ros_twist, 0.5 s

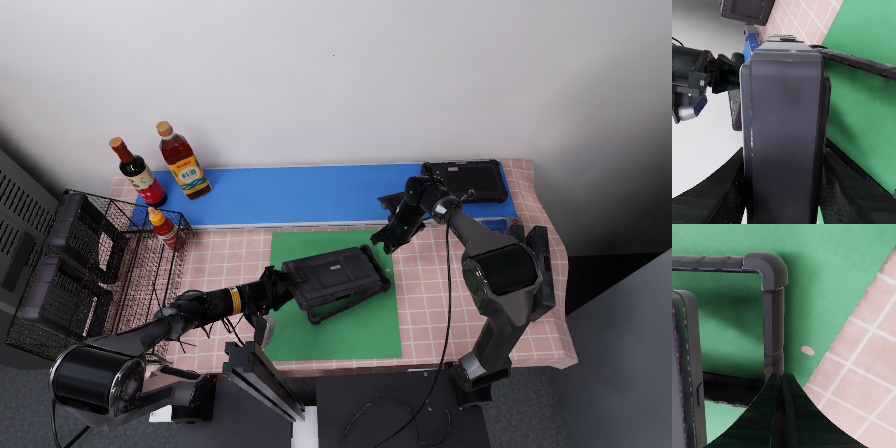R 301 -153 99, -10 25 -96, 38 -88 -27, 0. L 197 67 151, 35 -86 -37, -30 27 -92, 35. Camera -140 -20 965, 51 -1 -86, -5 -100 -2

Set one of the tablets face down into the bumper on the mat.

right_twist: {linear: {x: 0.000, y: 0.000, z: 0.000}, angular: {x: 0.00, y: 0.00, z: 0.00}}
right_gripper: {position: 0.000}
left_twist: {linear: {x: 0.010, y: 0.007, z: -0.047}, angular: {x: 0.01, y: 0.00, z: 0.03}}
left_gripper: {position: 0.000}
